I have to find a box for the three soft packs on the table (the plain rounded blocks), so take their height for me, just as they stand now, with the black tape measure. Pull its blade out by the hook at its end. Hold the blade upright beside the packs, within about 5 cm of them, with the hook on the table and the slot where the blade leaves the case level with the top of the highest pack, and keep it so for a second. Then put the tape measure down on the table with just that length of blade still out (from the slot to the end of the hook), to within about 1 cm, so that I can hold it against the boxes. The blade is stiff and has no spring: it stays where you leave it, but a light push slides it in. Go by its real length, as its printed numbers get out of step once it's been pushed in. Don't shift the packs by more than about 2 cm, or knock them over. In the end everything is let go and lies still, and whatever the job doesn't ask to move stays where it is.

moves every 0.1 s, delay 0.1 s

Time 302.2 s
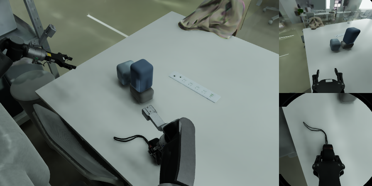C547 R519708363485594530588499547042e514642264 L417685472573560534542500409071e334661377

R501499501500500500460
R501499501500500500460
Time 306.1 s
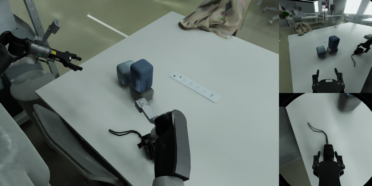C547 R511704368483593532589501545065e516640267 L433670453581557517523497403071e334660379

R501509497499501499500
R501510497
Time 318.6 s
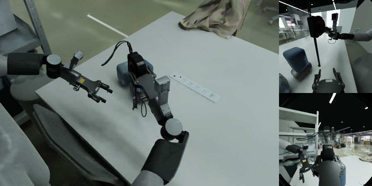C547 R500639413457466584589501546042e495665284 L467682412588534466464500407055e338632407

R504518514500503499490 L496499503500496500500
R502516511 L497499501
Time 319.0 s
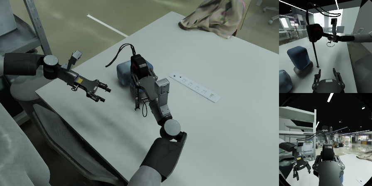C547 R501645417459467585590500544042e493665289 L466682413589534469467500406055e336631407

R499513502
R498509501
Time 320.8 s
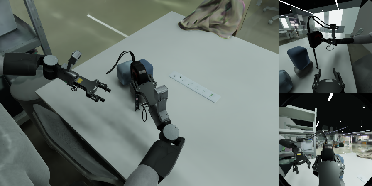C547 R501653417459466585590500544042e491666291 L466681413589534469467500406055e336631406

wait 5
R501494500
R501489499
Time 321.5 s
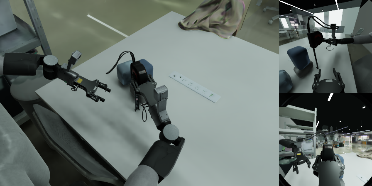C547 R501653417459467585590500544042e491666291 L466681413589534469467500406055e336631406

R503485495497500498490
R506484491494501497490
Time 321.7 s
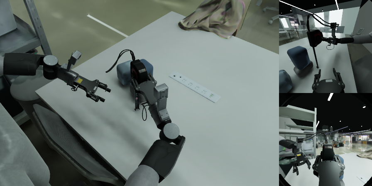C547 R501650417458469585590501544042e492665289 L466681413589534469467500406055e336631406

R509487484490501495490
R511490479487500493490
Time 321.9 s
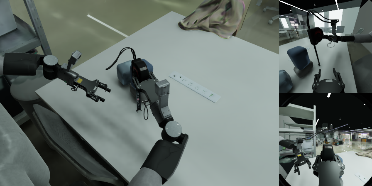C547 R502648414458476588590502543042e495664284 L466681413589534469467500406055e336631406

R514495476485500491490
R515498476485500491490
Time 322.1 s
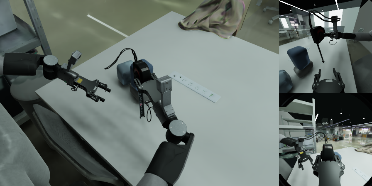C547 R505648410457489590590502544042e499662278 L466681413589534469467500406055e336631406

R515503477484500491490
R515506478484500490490
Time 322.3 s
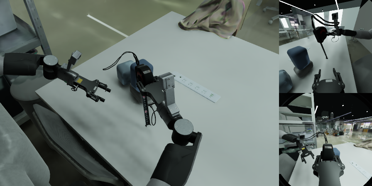C547 R508649405456502590590502544042e503658273 L466681413589534469467500406055e336631406

R513509480484500490490
R512512481484500491490e513484489
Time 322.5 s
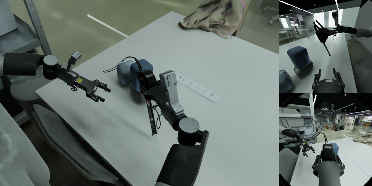C547 R510652401457516589590501543042e506655269 L466681413589534469467500406055e336631406

R511516483483500491490e511485492
R511517484484500491490
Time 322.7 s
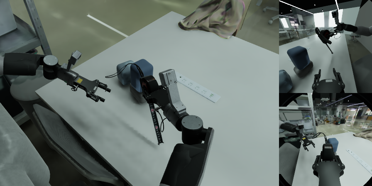C547 R512656397458530586590502543042e509651268 L466681413589534469467500406055e336631406

R510519485484500491490
R509523486483500491490
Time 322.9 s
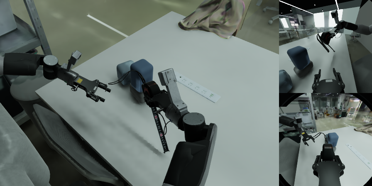C547 R514661394461543581590501543042e511648267 L466681413589534469467500406055e336631406

R508526488483500491490
R508527489484499491490
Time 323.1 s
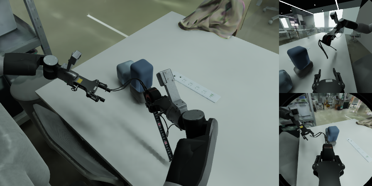C547 R515667391464555575590501543042e513645267 L466681413589534469467500406055e336631406

R507529490484499492490
R508532492483500492490
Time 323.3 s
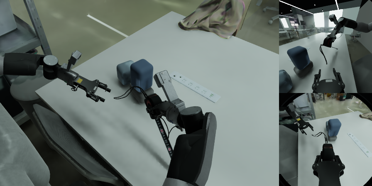C547 R517673389467566567590501544042e514643269 L466681413589534469467500406055e336631406

R506533494484500492490
R503533496485500492490
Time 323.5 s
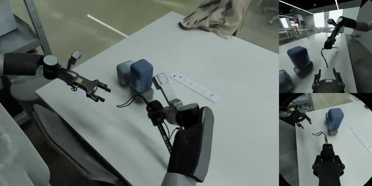C547 R518681387471576559590501543042e515641271 L466681413589534469467500406055e336631406

R502522498490500495490
R501522499490500496490
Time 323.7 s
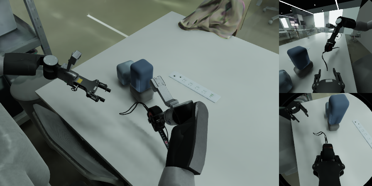C547 R518687386474581552590501544042e516640274 L466681413589534469467500406055e336631406

R504529498488500494490
R502527498490500495490
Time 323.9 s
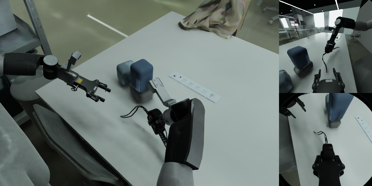C547 R519693385478587545590500543042e516640277 L466681413589534469467500406055e336631406

R501521500492500496490
R502519500493500496490
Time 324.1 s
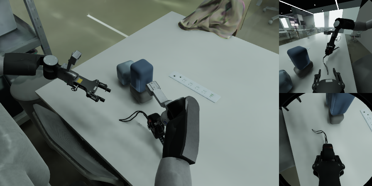C547 R519697385481590540590500543042e516640280 L466681413589534469467500406055e336631406

R501518500494500497490
R501514500495500498490
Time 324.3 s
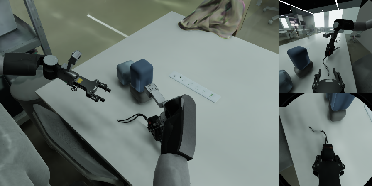C547 R519701385483592536590500544042e516640282 L466681413589534469467500406055e336631406

R502508500497500499490
R502506501
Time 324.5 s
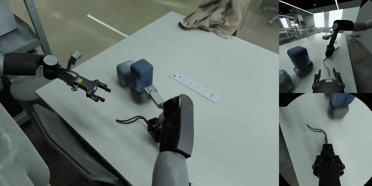C547 R519703385483593533590501544042e515640283 L466681413589534469467500406055e336631406

R502507500499501499490
R501508500e501496503
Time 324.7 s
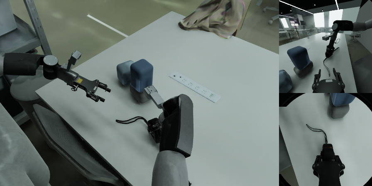C547 R519704385484593533590500543042e515640284 L466681413589534469467500406055e336631406

R500508500498500499490e502495504
R504506499
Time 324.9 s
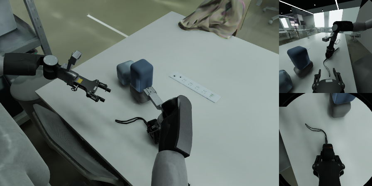C547 R518707384484593532590501543042e516639284 L466681413589534469467500406055e336631406

R504505501
R502505501499501499490
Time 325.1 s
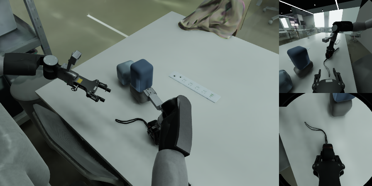C547 R519707385485594532590500544042e516639285 L466681413589534469467500406055e336631406

R501504500
hold
